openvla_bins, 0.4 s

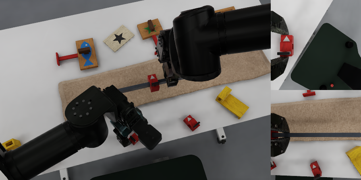R 102 -33 779, 0 34 94, 23 91 -33, 10. L 0 156 833, 18 49 85, -70 67 -24, 50. Camera 856, 0 -34 -94

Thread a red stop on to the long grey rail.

128 128 128 128 128 128 0 119 115 95 127 125 123 21
